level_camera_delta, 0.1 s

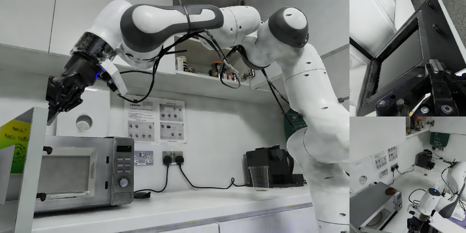R -276 -124 443, -49 87 -3, 5 0 -100, 0. Camera 119, 1 -26 97, 100 4 0

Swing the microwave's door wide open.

R460500461500488502499
